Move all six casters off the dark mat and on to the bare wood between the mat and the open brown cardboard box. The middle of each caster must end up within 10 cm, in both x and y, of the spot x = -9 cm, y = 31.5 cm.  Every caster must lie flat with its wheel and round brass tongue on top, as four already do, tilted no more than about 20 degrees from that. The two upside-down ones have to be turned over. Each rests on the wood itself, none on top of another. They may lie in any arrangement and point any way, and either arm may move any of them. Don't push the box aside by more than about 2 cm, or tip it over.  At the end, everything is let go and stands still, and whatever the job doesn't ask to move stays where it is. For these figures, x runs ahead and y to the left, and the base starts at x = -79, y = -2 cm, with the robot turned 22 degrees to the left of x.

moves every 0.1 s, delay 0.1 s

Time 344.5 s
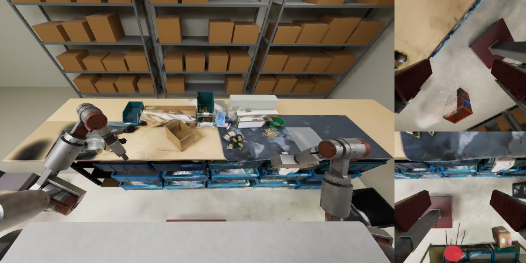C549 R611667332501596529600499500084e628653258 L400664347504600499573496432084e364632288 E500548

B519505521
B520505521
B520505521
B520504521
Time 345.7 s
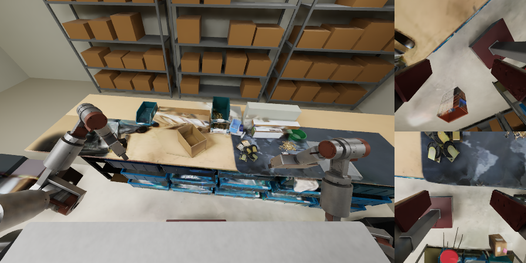C548 R606661336501596529600499500084e623648262 L395659351504600499573496432084e359627292 E500548

B520504521
B520504521
B520504521
B520504521
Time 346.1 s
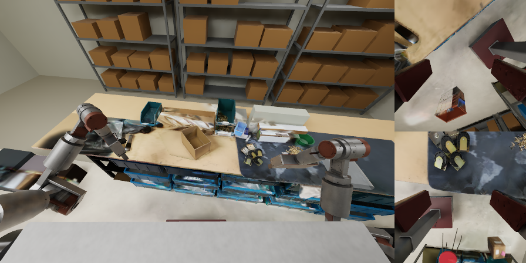C549 R608665335501596529600499500084e625651261 L397663351504600499573496432084e361630291 E500548

B520504521
B520504521
B520504521
B520504521
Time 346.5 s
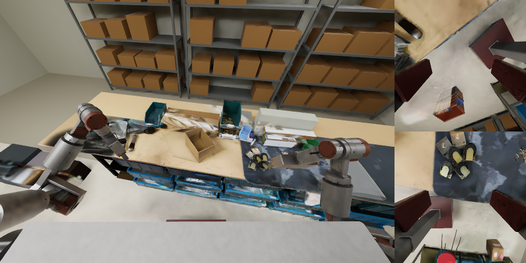C548 R607663336501596529600499500084e624649262 L396660352504600499573496432084e360628292 E500548

B520504521
B520504521
B520504521
B520504521
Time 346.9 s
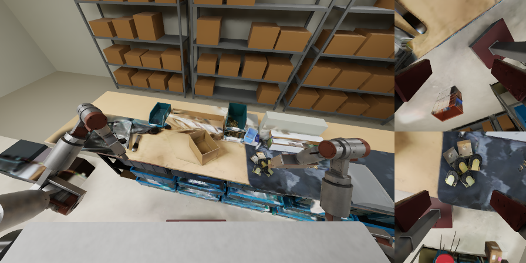C548 R609664331501596529600499501084e626651257 L398662345504600499574496432084e362629285 E500548

B515503516
B511502510
B506501506
hold
